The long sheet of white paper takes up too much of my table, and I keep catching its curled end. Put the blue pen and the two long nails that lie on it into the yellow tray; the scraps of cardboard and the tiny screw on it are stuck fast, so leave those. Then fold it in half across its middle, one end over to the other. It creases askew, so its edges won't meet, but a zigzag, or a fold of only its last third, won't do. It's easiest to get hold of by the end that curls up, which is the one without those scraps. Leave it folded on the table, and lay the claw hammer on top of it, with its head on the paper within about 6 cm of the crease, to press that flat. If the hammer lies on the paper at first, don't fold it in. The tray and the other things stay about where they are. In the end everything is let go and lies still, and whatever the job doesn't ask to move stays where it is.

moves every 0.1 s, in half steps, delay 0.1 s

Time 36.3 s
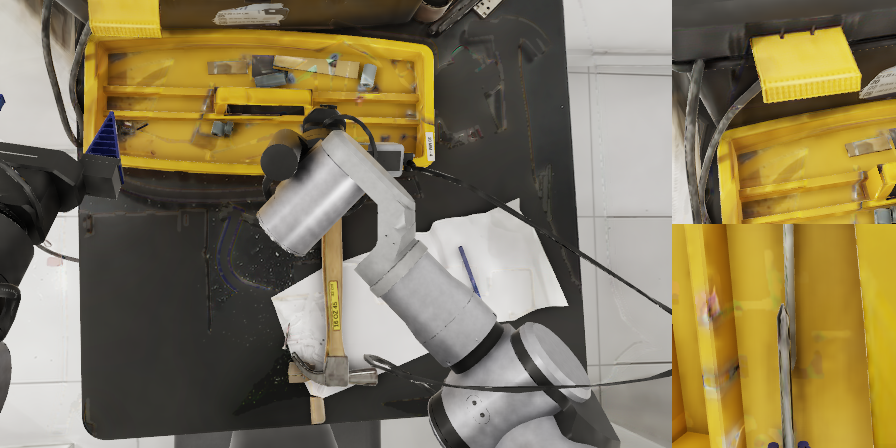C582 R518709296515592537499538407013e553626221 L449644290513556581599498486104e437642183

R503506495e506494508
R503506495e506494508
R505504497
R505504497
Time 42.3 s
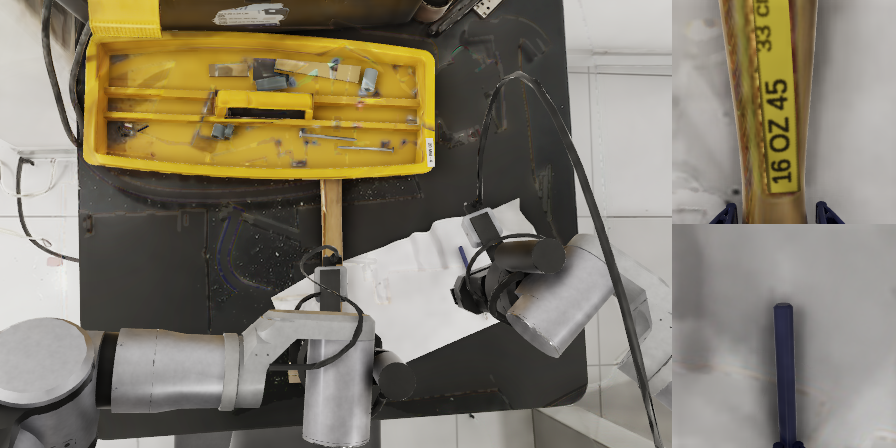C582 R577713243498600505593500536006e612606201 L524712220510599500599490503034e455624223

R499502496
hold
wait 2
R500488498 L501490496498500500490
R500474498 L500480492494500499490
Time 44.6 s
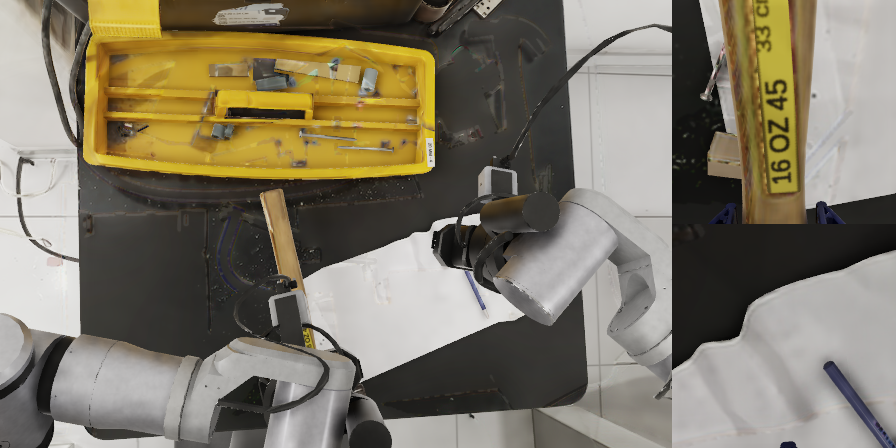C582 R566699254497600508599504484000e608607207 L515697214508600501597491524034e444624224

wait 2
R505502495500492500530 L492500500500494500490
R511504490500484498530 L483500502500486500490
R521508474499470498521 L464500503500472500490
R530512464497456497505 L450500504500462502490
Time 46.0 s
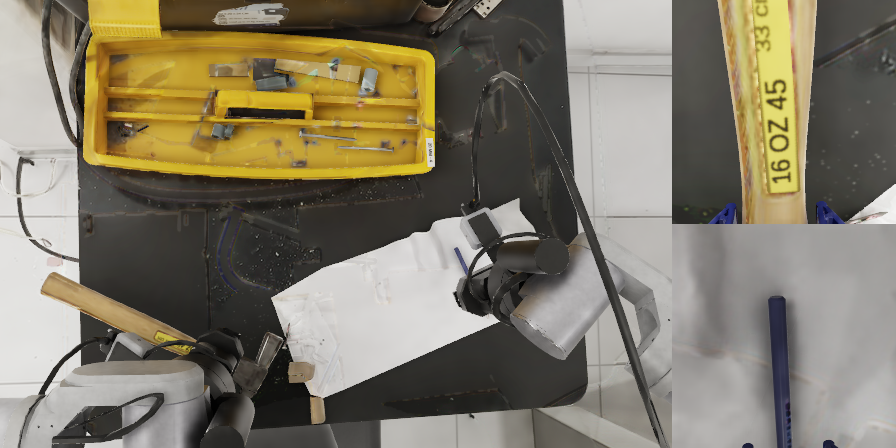C582 R577710243498600505591500542029e613604201 L482697217503600506538494592034e413625209

R499510498 L437520503498452501490
R500504498 L450534502500462500490
L469550500500476500490
L480560497500490502490
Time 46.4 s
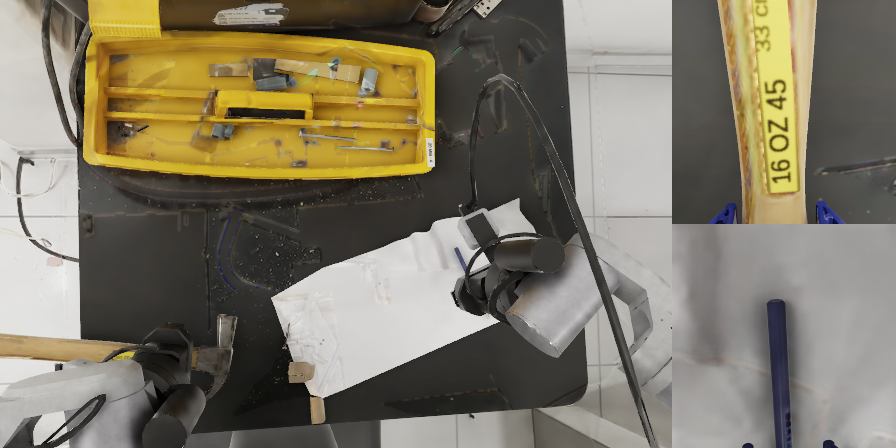C582 R577712243498600505591500542029e612606201 L470702218501600506506494600034e404623200

L495550497
L493538494
L497526497
L499518498
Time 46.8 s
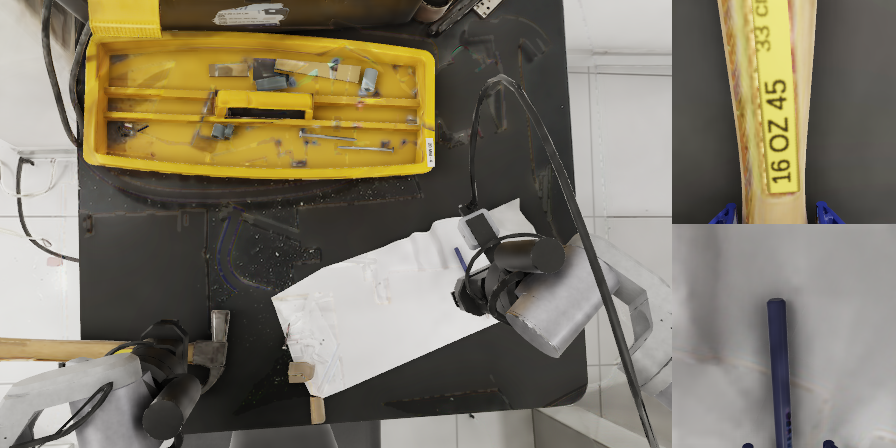C582 R577712243498600505591500542029e612606201 L469710218501600506504494600034e404625197

L499510498498500501523
L499504498498500501523e504506491
L499502498500500502519e502506490
L495504495
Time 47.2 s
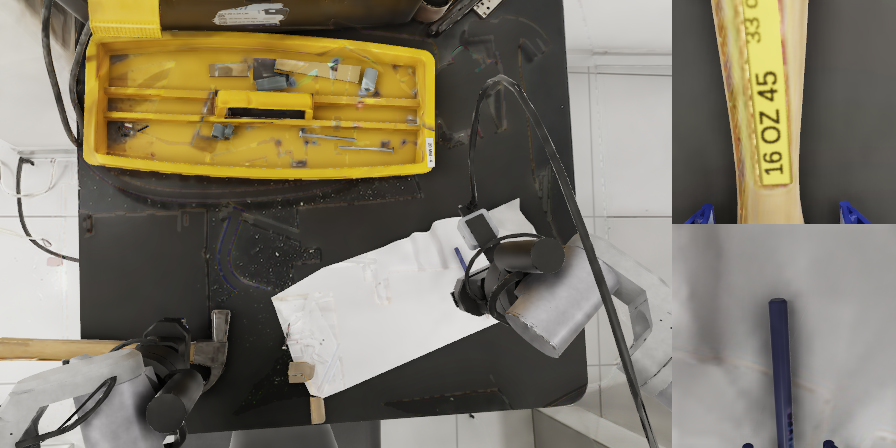C582 R577712243498600505591500542029e612606201 L469712219501600506504494600054e405626196

L495504497
L495504495
L497502497
hold
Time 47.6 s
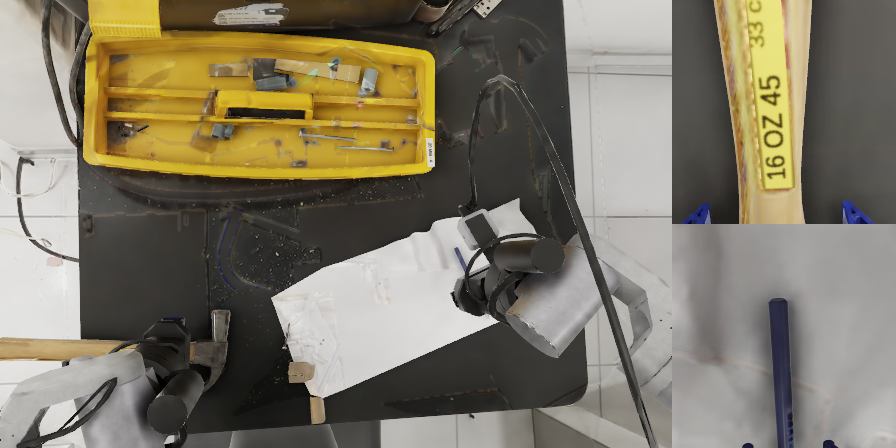C582 R577712243498600505591500542029e612606201 L469712218500600506504494600055e405626196

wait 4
R500502500
R500504500
R500504500
R500504500
R500504500
R500504500
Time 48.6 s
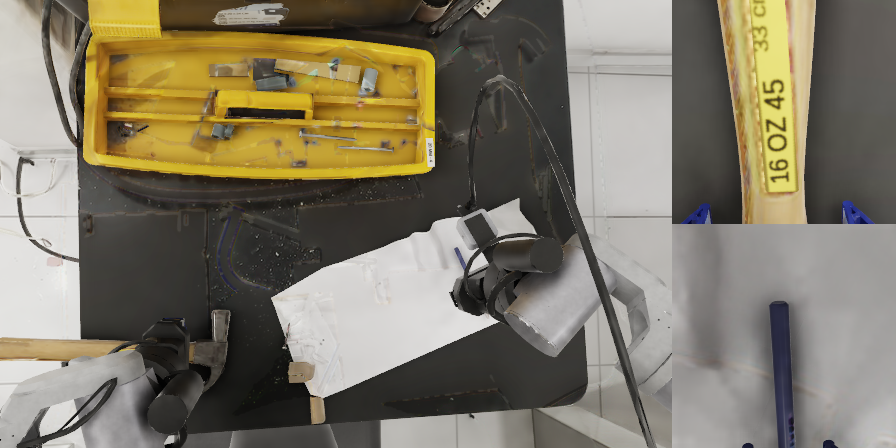C582 R577713243498600505591500542029e611607201 L469712218500600505504495600055e405626195

R500504498
R500504498
R500504500
R500504500
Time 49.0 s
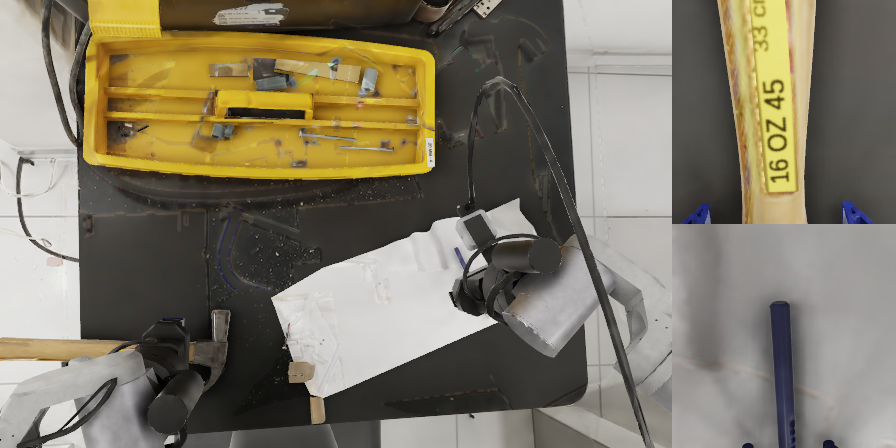C582 R577714242498600505591500542029e611607200 L469712218500600505504495600055e405626195

R502504500
R500500500
hold
R500498500
hold
R500498500500500500470
R500498500500500500470
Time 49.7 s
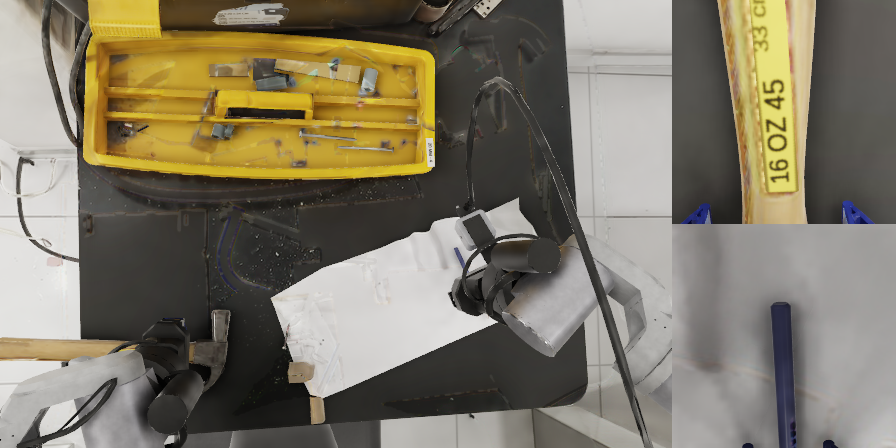C582 R577714243498600505591500542023e611607201 L469712218500600505504495600055e405626195

R500498498500500500483
R500500500500500500495
R502500500500500500495
R502500500500500500495
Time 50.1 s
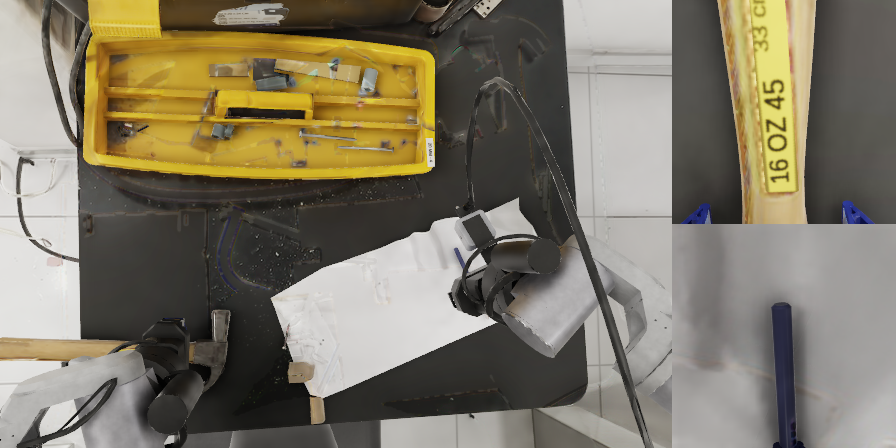C582 R577714242498600505591500542006e611607200 L469712218500600505504495600055e405626195

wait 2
R500486500
R500472500
R492450508500508500495
R485432519501518502495
R467440539505536503495
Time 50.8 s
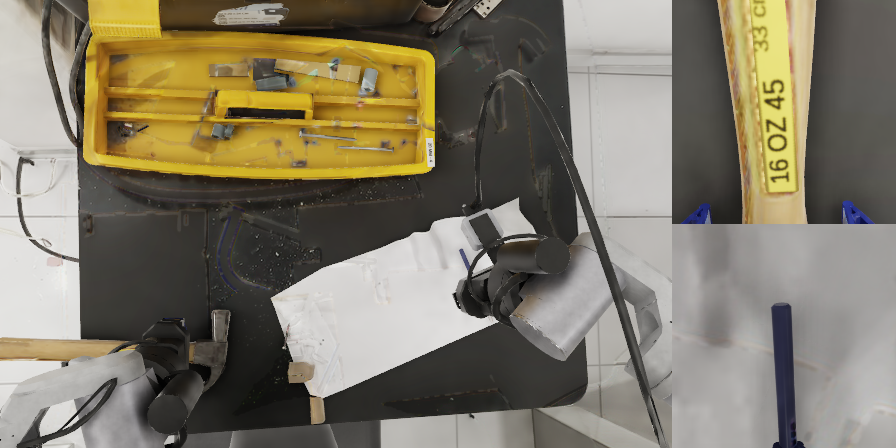C582 R576707242498600504593501537006e613605201 L469712218500600505504495600055e405626195

R456456551505552503495
R439474563504564507495
R436486573504576507495
R435492576505580505495e440554532
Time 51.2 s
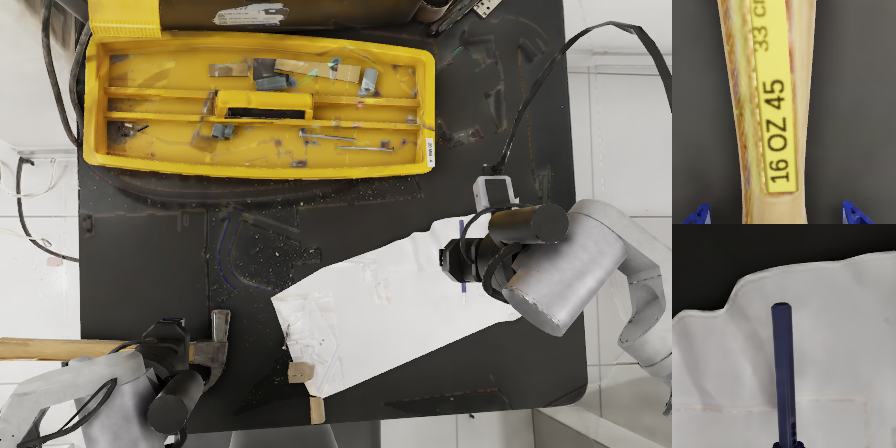C582 R567699253497600508600503496006e609607206 L469712218500600505504495600055e405626195

R435492576505580505495e434554533
R434490574504582507495
R434490574504580507495
R434490574504580507495
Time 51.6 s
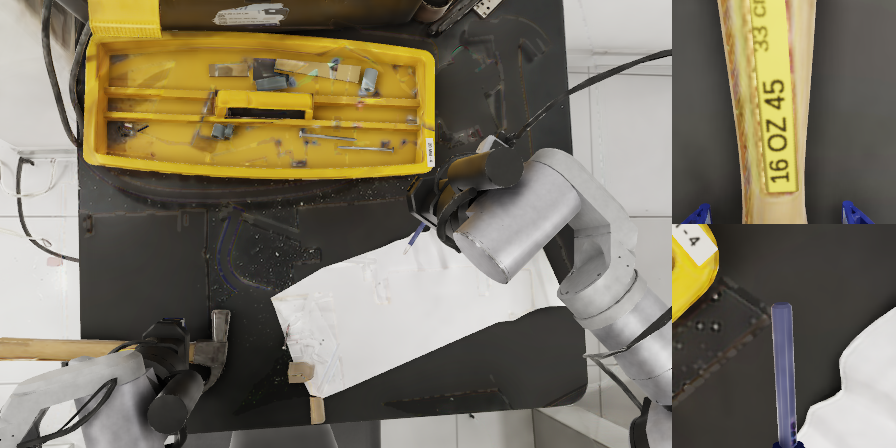C582 R554698268499599512579508440006e595616213 L469712218500600505504495600055e405626195

R434492572504580507495
R437492571505578505495
R437494569505576505495e406514536
R447508561503564505495e412508529
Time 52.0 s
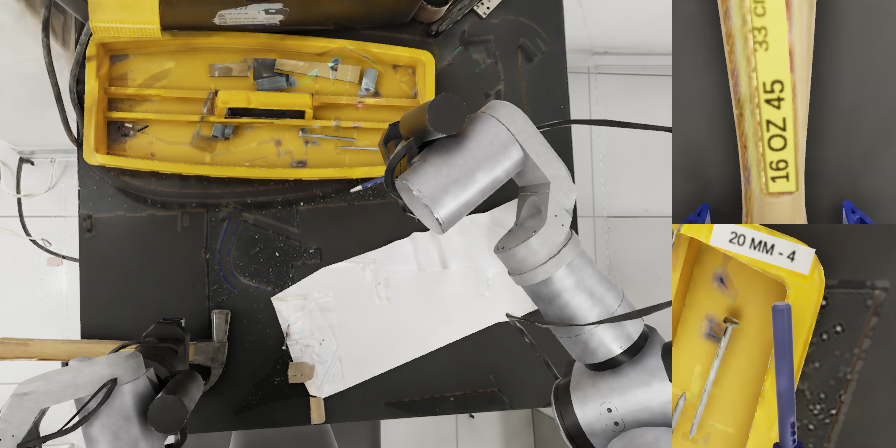C582 R541696283503599515532514406006e580620221 L469712218500600505504495600055e405626195

R457524549500554506495
R479544536501534502495
R488556524500516500495
R499550510498508500495
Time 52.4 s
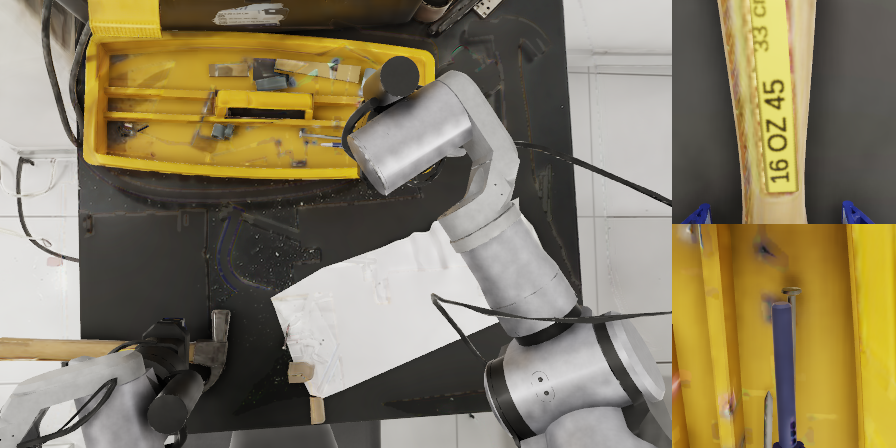C582 R533702293505599516500516401006e565620226 L469712218500600505504495600055e405626195

R500536506
R503524503500500500514
R500516502500500500511
R498508501500500500508
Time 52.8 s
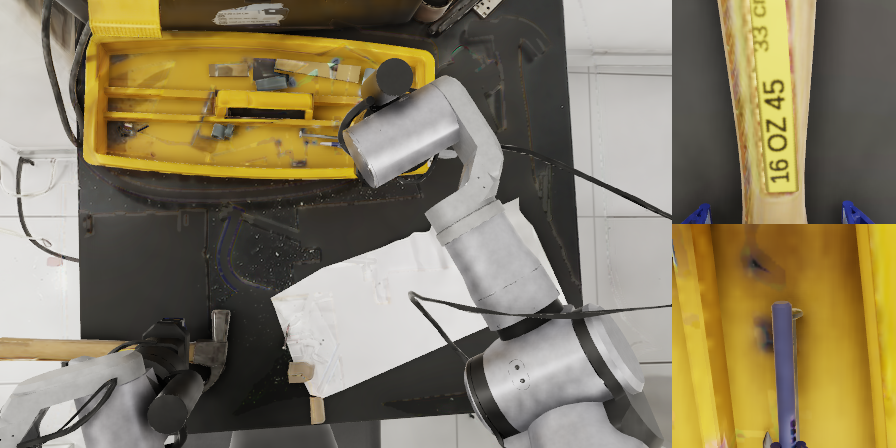C582 R534709294506599515497515401012e561620227 L469712218500600505504495600055e405626195

hold
hold
hold
hold
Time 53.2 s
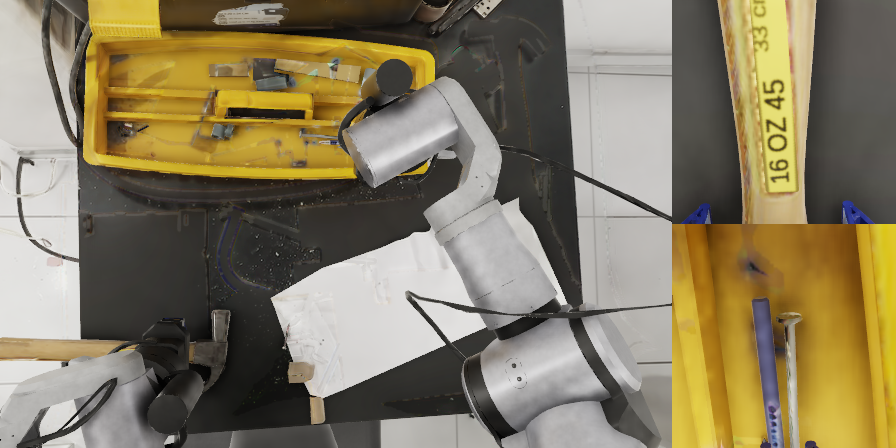C582 R534710294506599515497515401016e560620227 L469712218500600505504495600055e405626195

hold
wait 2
R499486498 L500488500
R499472496 L500474500
R504448491500498500500 L504448501500502498500
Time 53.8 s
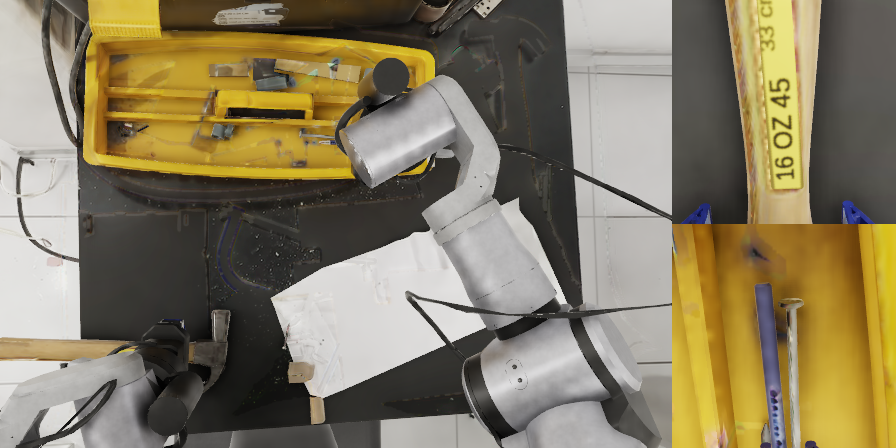C582 R533708294505599515498515401016e561620227 L469711217499600505504495600055e405626196

R505430487502496500500 L507430504
R522436479505484503515 L531436502504510493460
R539450467505474503515 L548452498507518487460
R575476449508462502509 L575478488509532482460
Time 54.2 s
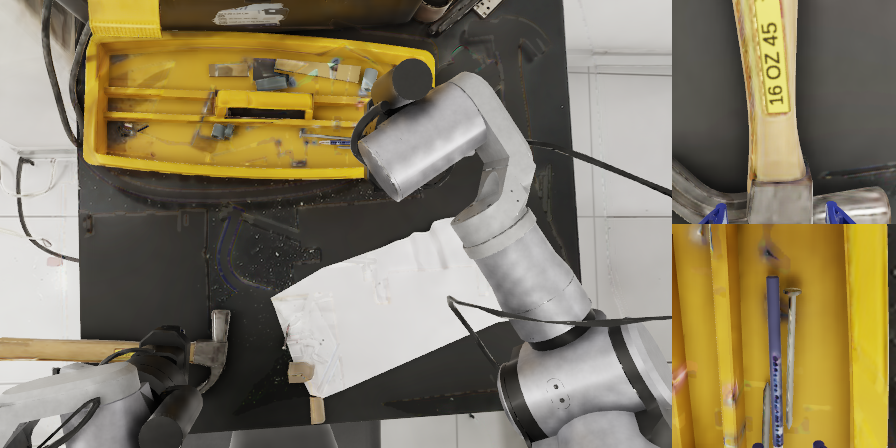C582 R536696290503598517506517402025e572621222 L472699217503600506508494599032e405624198

R587488440511448505500 L597496485510540478478
R607500426511442505500 L616508480511548474494e539530493
R609498427513440507500 L623514480513552472500e543532492
R616498424511440505500 L624516474511550472500
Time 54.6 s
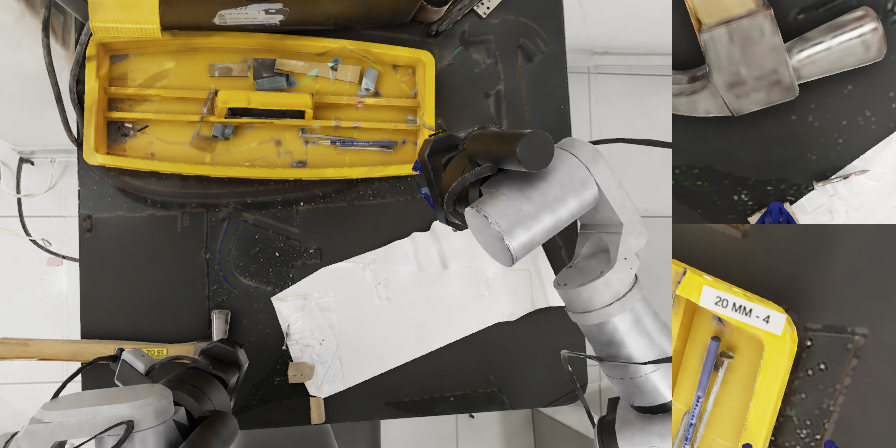C582 R554693278491597524543526413030e595620207 L493698214522597510537482591000e410628199

R619498423511440505500 L621514477513550472500
R616498424513438505500e571446407 L603512485512542478500
R616500426511442505500e551450420 L584512486509536482500e541516508
R576500453505468503500 L545508495504520491500e521510499
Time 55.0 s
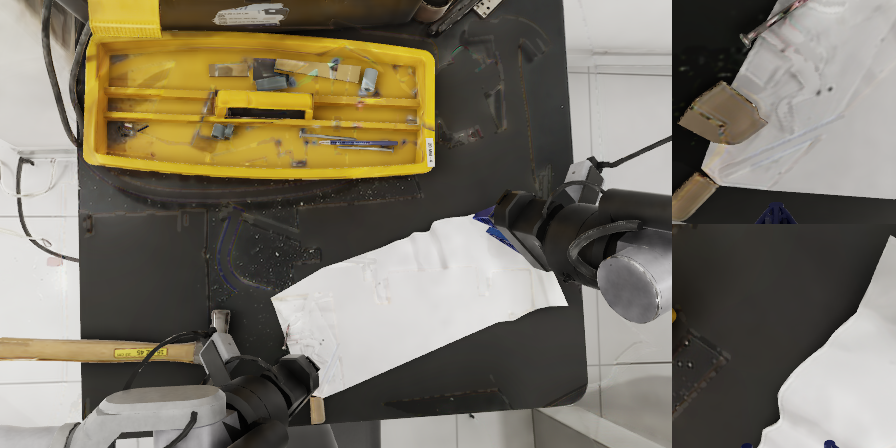C582 R576693263474593525576535445030e613610189 L517701209543590507560466572000e419632201

R577500456506470501500 L523504498503508495500
R550498465505472503500 L512502501
R577502456506470500500 L519502497501508494500
R550498465506472501500 L515500500501506496500
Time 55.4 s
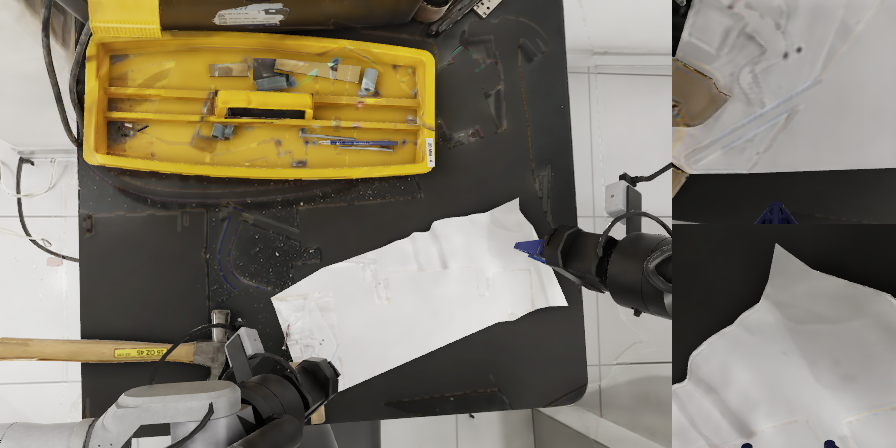C582 R589693254466591523586540468030e618604182 L522702208547588505564462566000e422633201

R576502453504470501500 L506500501
R548498467505474503500
R578502454504468501500
R577498447507456504500
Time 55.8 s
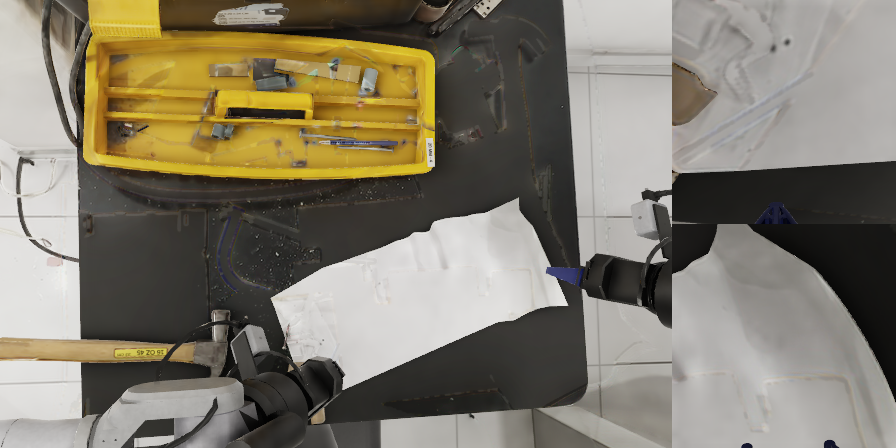C582 R601693246460590518590542491030e619602179 L523702208548587504565461565000e423633202

R587498448507462504500
R560496466505474503500
R540498479502484500500
R518498492502492500500
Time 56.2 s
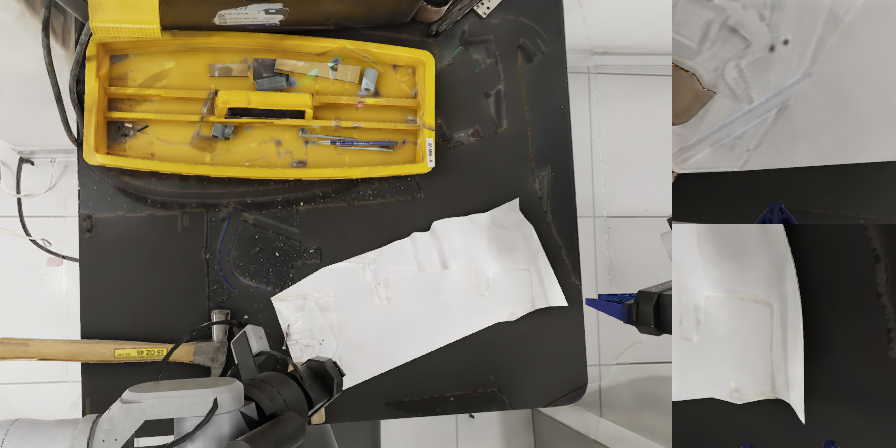C582 R615693237454588511588544516030e619601181 L523702209548587505565461565000e423633202

R507498498
hold
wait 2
R494508499500500502500 L506510500
R490518499499500504500 L510520501
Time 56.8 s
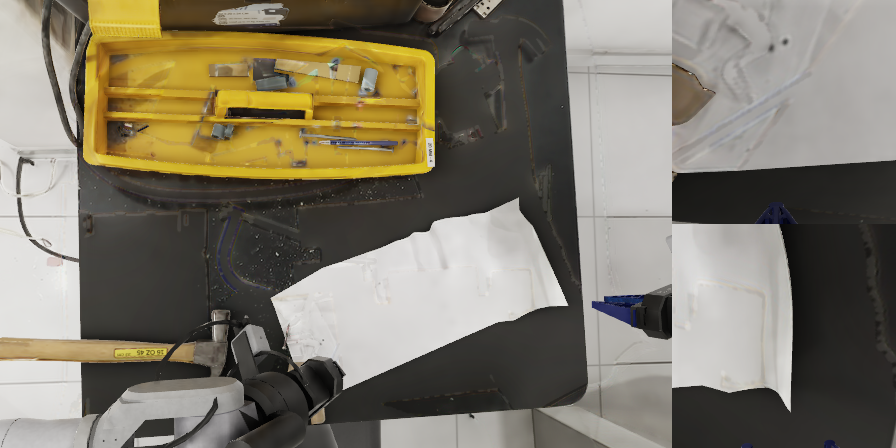C582 R616693237453588511588544518030e619602183 L524702209548587504565461565000e423633202

R477540500498500508500 L516534500
R470554503499502510500 L518546501
R468554502500502508500 L515540498
R475546502 L511530499
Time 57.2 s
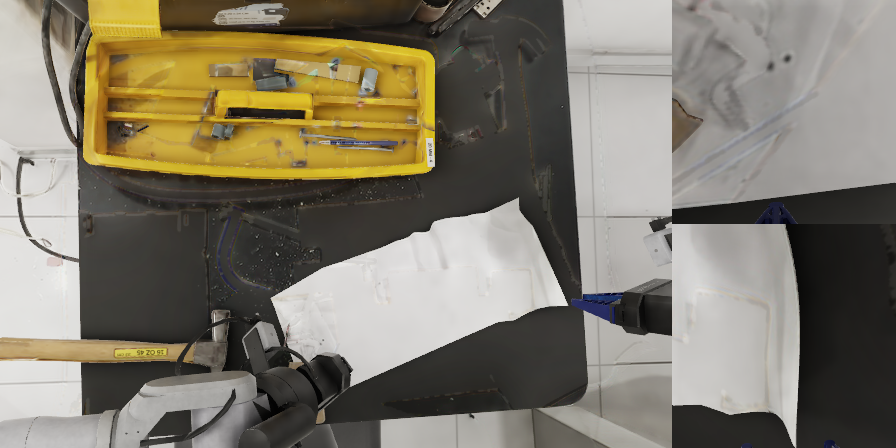C582 R611701237449585510585549518030e616607186 L527709209549587504565461565000e427635201

R481534503 L508520500
R484526504 L506516501
R489518503 L502512500
R491512502 L502508499
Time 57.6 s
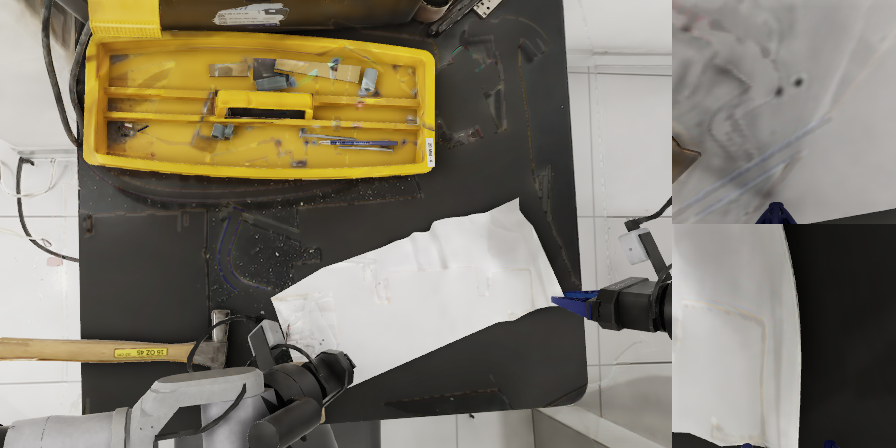C582 R608707237448585511585550517030e613611189 L529713209548587505565461565000e429636201

R496506501 L499510498
R498504501 L497512497
R500502500500500502470 L494510499
R498502500500500502470 L492510498
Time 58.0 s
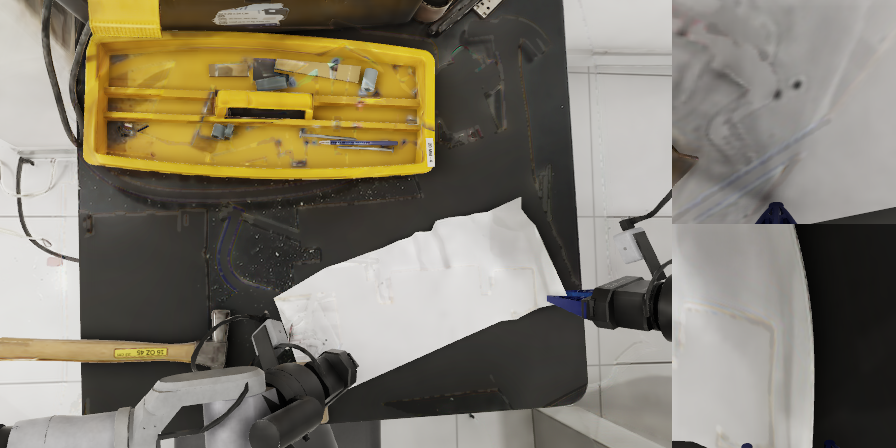C582 R607708238448585511585550517024e612612189 L530713209550587505564459565000e430636201

R498500500500500500483 L490510498
R498502500500500500493 L490510498
R499502498500500500493 L490510498
R499502498500500500493 L490510498
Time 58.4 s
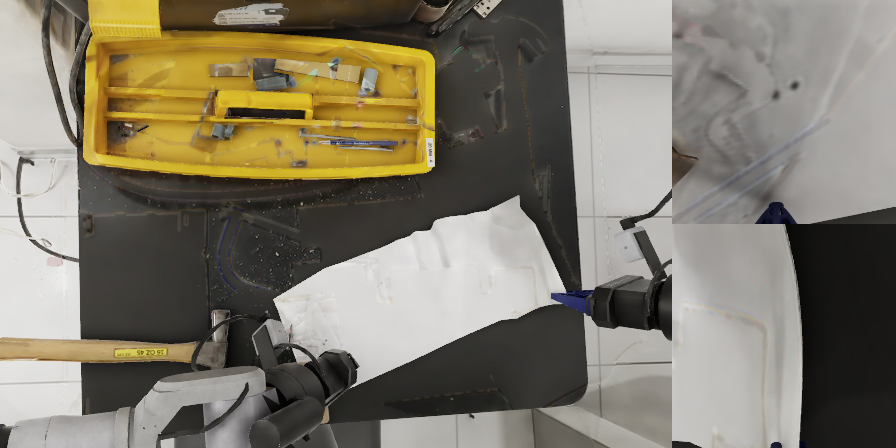C582 R607708238448584511585550517007e612612189 L530713209550587505564459565000e430636201

L490510498
L490510498
L490510498
L490510498
L490510498
L490510498
L490510498
L490510498
R500488498 L490510498
R500474498 L490512498
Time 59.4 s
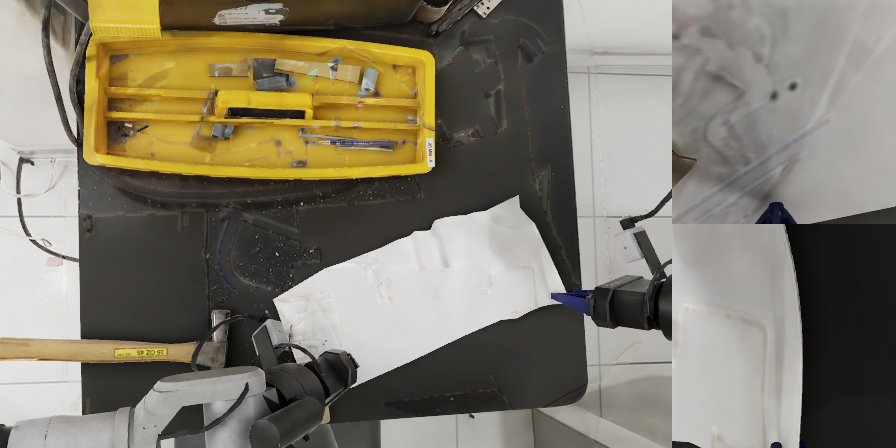C582 R607708238448585511585550517007e612611188 L530713209550587505564459565000e430636201

R492448498 L490512498
R488428499500500500494 L490512498
R475408500501498490500 L490512498
R463398499501498482500 L490512498
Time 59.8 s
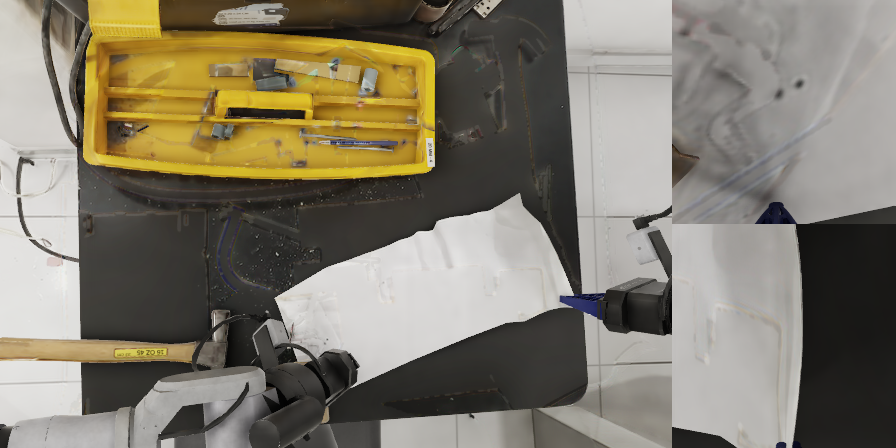C582 R605696237448585511585550515003e617604182 L530713209550586505564459565000e430636200

R442396500503494470500 L488512497
R432400499503494464497 L488512497
R414406499504492460497e518426502 L488512497
R408416497503494457497e510452535 L488512497
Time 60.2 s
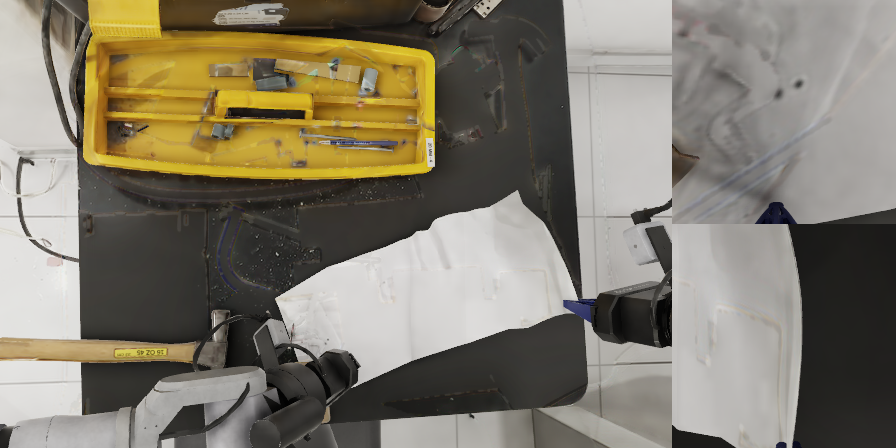C582 R594676237470595511595529514003e624588175 L531713209550586505564459565000e430636200

R397428499502494459497 L486512497
R395440500502492459497 L486512497
R393456500503490464497 L486512497
R392468504503492466497 L486512497
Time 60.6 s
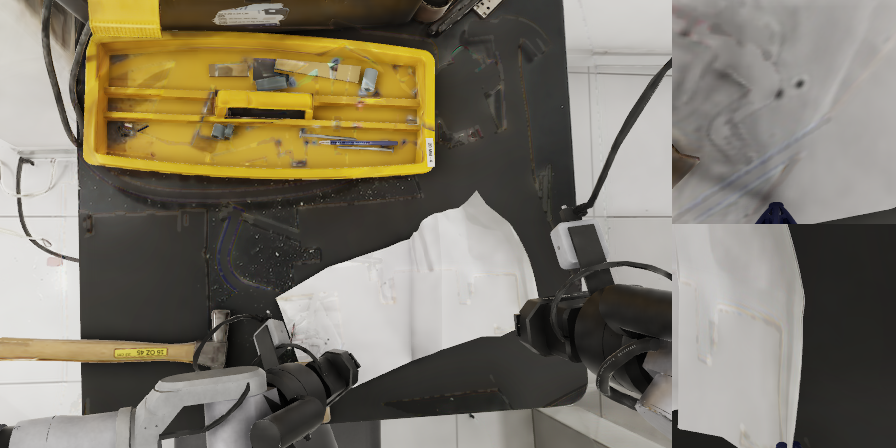C582 R575663236500599510599498514003e621587192 L531713209550586505564459565000e430636200

R402484504502494469497 L488512497
R410494504503492474497e403472657 L488512497
R431506503502494478497 L486512497
R441512504501496482497 L486512497
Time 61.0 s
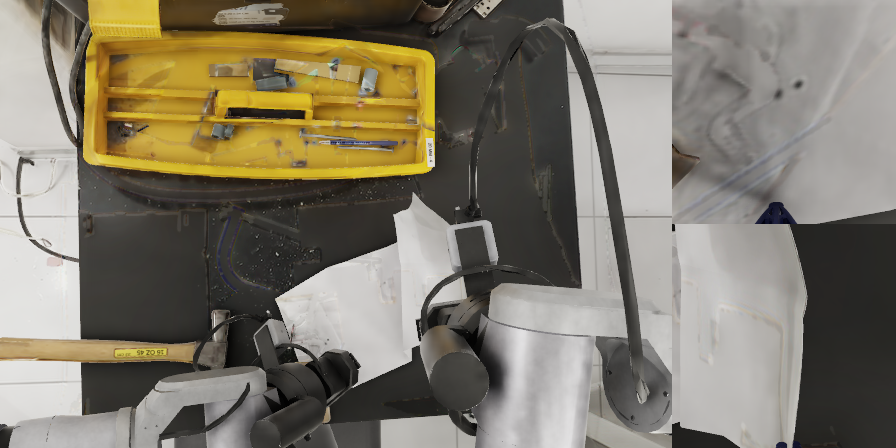C582 R556661236520597511596479516003e603595222 L531713209550586505564459565000e430636200

R446524501501498488523e420488562 L486512497
R450532502502498492523e431498544 L486512497
R445532498501500504537 L486512497
R437530496498500516523 L486512499
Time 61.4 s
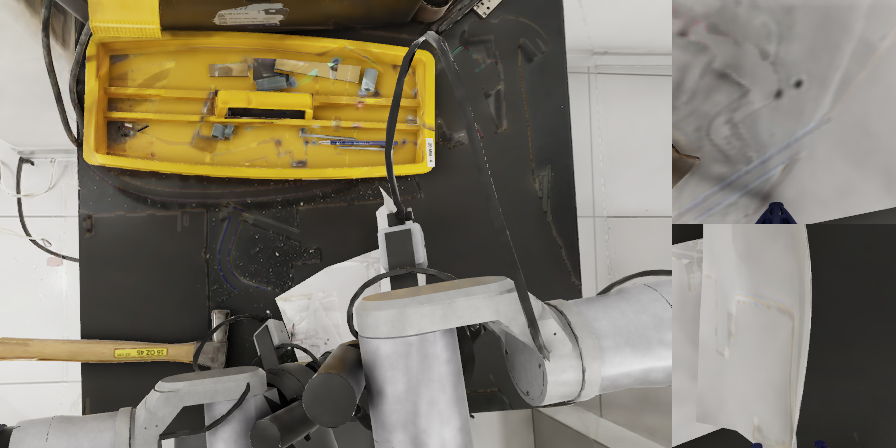C582 R544666236526596512595472517028e588594234 L531713209550586505564459565000e430636200

R427528494499500529531 L482500498
R421524494499500537521e511494497 L476490498
R425520493498500541512e533490486 L468464498
R436516500499500543500 L465440499
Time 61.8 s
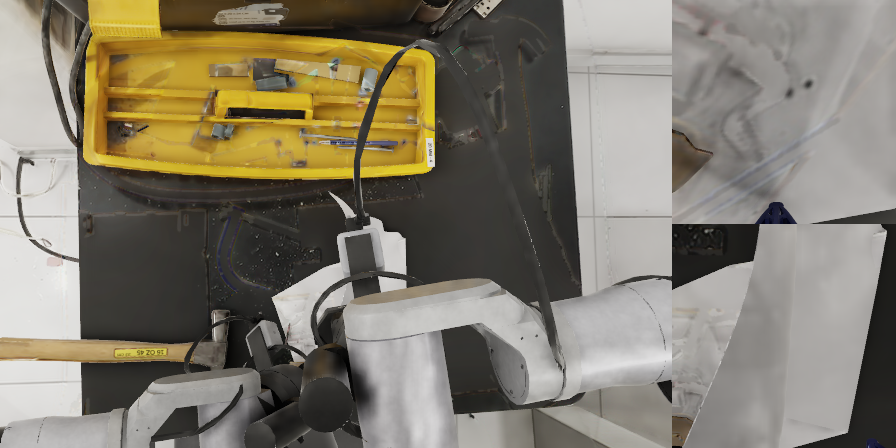C582 R528672235504599511598494518063e588596233 L527712208548588504565461565000e427635201

R445520496499500545500 L443428504
R453520496499502543500 L422424507
R472516497497502534500 L401434510
R484510498497500526500 L394440510e397436474
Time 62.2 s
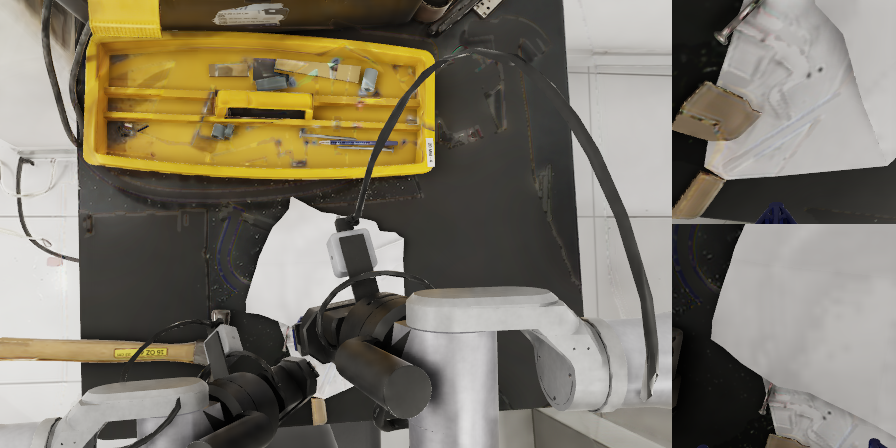C582 R516675235473596511595525518064e598598226 L512699209548588504565461565000e412627201

R496506501499502512500 L385448512e397424466
L387450513
L386456517
L384460520
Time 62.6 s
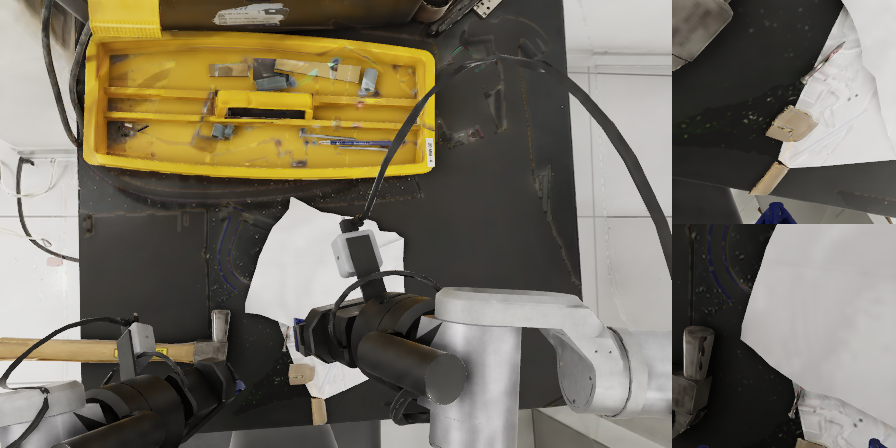C582 R515676234465593510593533517064e602598222 L489688211548587504565461565000e392609197

L381466523
L382468528
L383476532e473384475
L383482532e486402474
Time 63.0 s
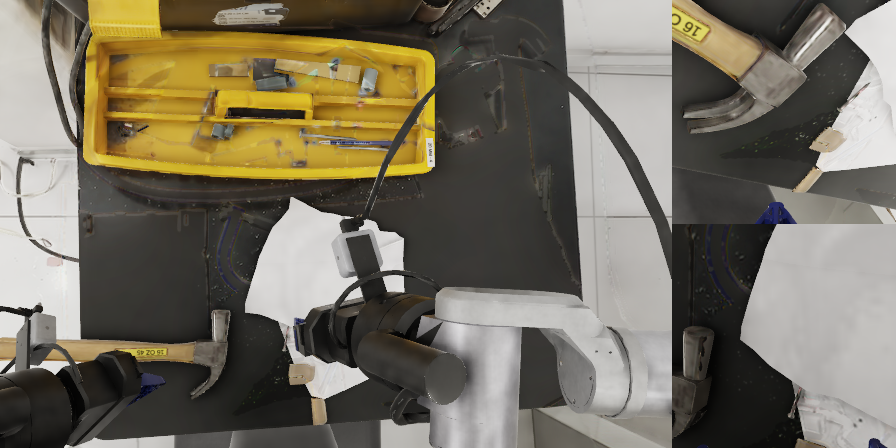C582 R515676234465593510593533517064e602598222 L465681215549587504565460565000e380583193

L399488530
L413492527
L442494518
L459498514
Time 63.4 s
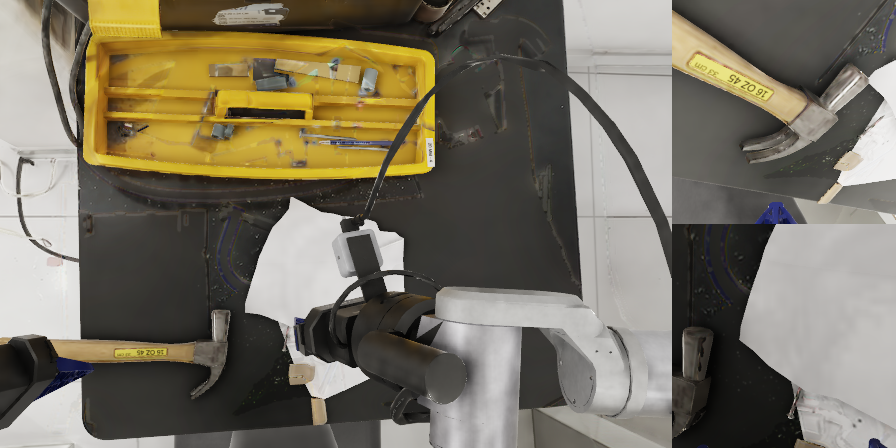C582 R515676235465593511593533517064e602598222 L446678221549587504565460565000e378569189

L483498504
L492500500
hold
hold
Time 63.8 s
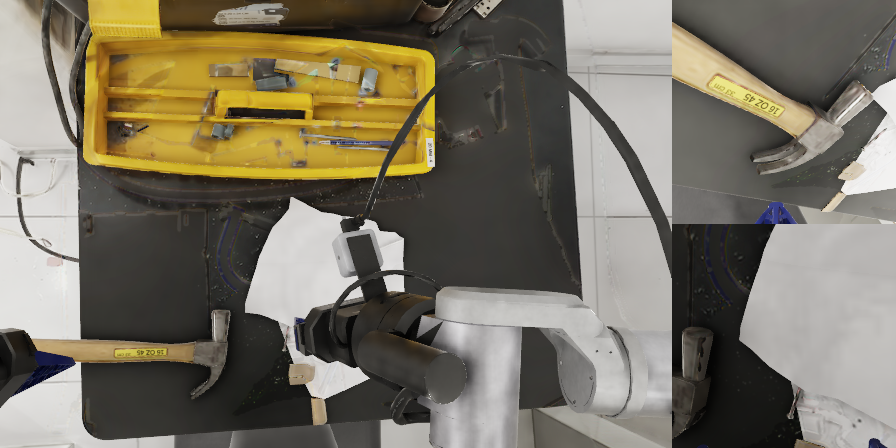C582 R515676235465593511593533517064e602598222 L442678222548587505565461565000e378567188

hold
R493502496504492501495 L494494507
R484506492506484500495 L488490515
R464512479509468498500 L471482532
R451516475513456499500 L462476544
R436522467517442498500 L448468559
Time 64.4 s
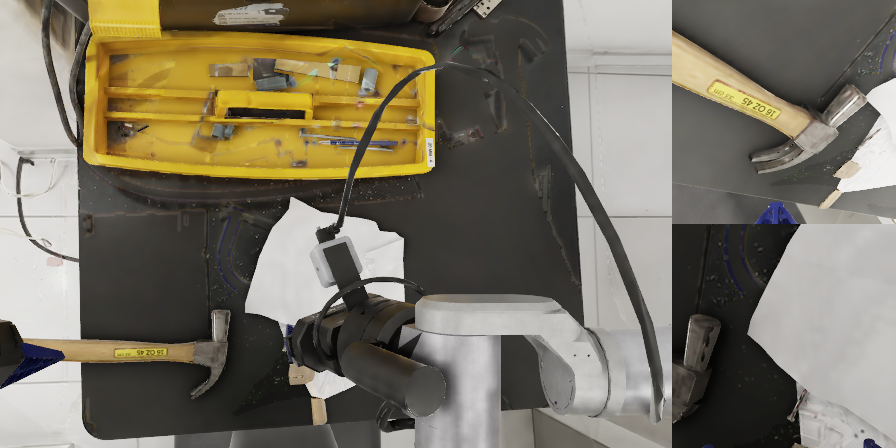C582 R510678233464593510589531534060e598601224 L439675225549587504565461565000e379565189

R427528463521430497500 L442460568
R420530459524424496500 L446464565
R419532461524426496500e407534526 L455470557
R419530461524426496500e406530520 L469478540
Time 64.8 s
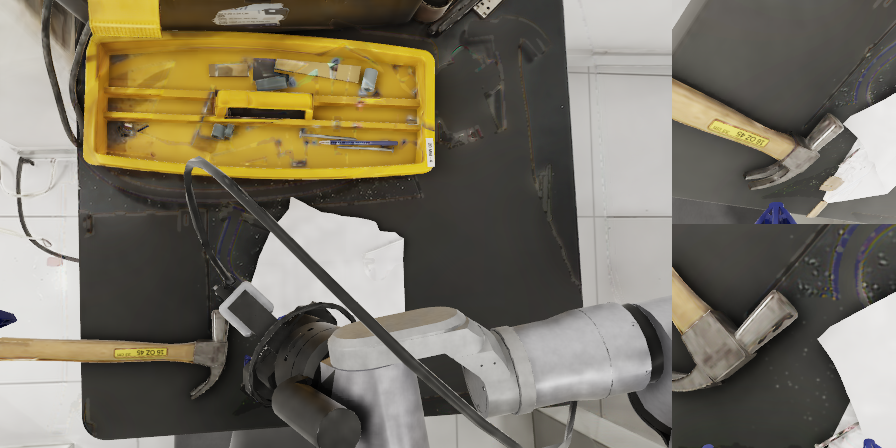C582 R495684225462592506560520577060e583606231 L429668237548587504565461565000e379563190

R423530460524428496500 L478484530
R436526467519438497500 L491494512
R447522474516450496500 L497498505
R463516484511466497500
